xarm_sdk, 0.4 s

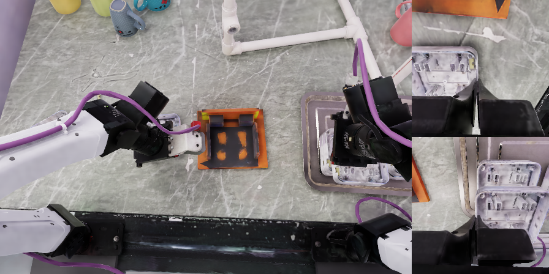R 179 -248 98, 36 -1 -93, -4 -100 -1, 2. L 192 138 25, 5 -36 -93, -99 -11 -1, 2. Camera -2 7 706, 34 3 -94, 3 -100 -2
right.set_servo_cartesian([179.3, -247.8, 98.2, -179.6, -21.1, -2.6])
right.set_gripper_position(24)
left.set_servo_cartesian([192.3, 137.9, 25.1, -179.5, -21.6, -83.9])
left.set_gripper_position(23)

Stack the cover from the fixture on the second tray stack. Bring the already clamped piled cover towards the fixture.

right.set_servo_cartesian([182.5, -249.0, 101.4, -180.1, -21.9, -3.0])
right.set_gripper_position(0)
left.set_servo_cartesian([192.5, 137.8, 25.0, -179.5, -21.6, -83.7])
left.set_gripper_position(0)
